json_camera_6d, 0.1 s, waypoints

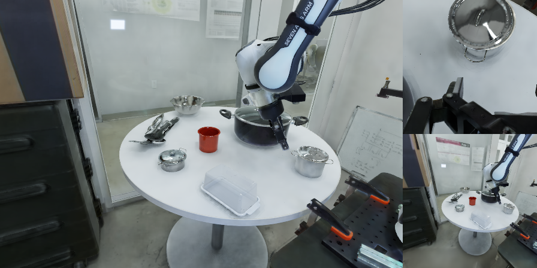R 281 31 722, 46 82 33, -20 46 -87, 82. Camera 449, 2 -90 -44
{"arm": {"position": [0.281, 0.031, 0.722], "rotation": [0.863, -0.335, -0.379, -0.202, 0.459, -0.865], "gripper": 0.082}}

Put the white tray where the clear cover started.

{"arm": {"position": [0.198, 0.037, 0.698], "rotation": [0.875, -0.150, -0.460, -0.371, 0.404, -0.837], "gripper": 0.082}}
